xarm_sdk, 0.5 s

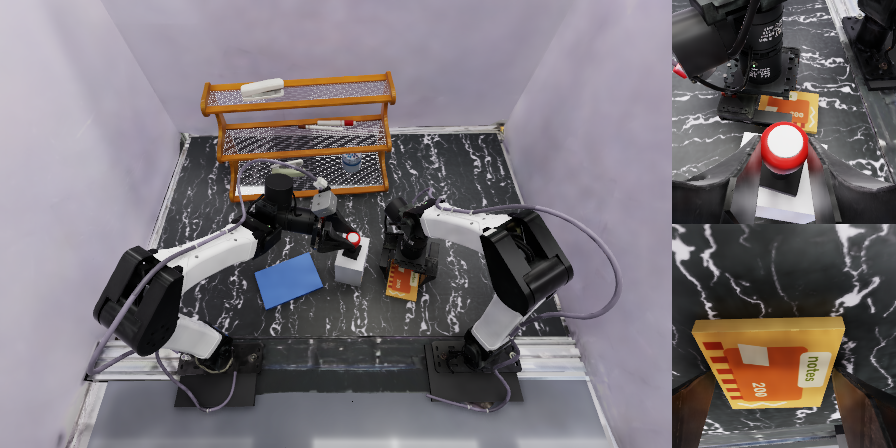R 204 -157 14, -2 0 -100, -24 -97 1, 91. L 230 -12 191, -12 -98 -16, -99 11 6, 35. Camera -128 12 853, 51 1 -86, 0 -100 -2
right.set_servo_cartesian([204.3, -156.8, 14.0, 179.7, 0.9, -14.0])
right.set_gripper_position(841)
left.set_servo_cartesian([230.1, -11.8, 190.5, 160.3, -80.4, -76.9])
left.set_gripper_position(320)

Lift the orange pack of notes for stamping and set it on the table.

right.set_servo_cartesian([204.8, -157.6, 13.9, 179.5, 0.7, -14.0])
right.set_gripper_position(477)
left.set_servo_cartesian([227.0, -4.9, 161.6, 143.9, -73.6, -58.7])
left.set_gripper_position(0)
